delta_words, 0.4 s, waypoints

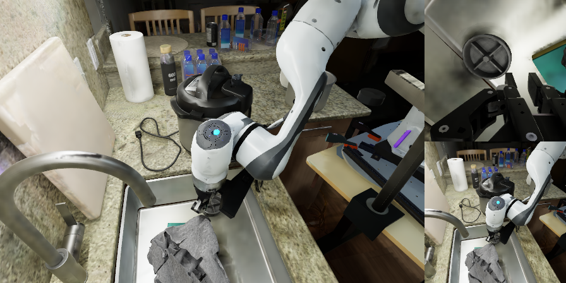R -21 609 427, -4 98 22, -51 17 -85, 18. Camera 555, 0 64 77, 100 1 0

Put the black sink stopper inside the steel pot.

R left 1 down 78 away 17 tipaway 0 close 1
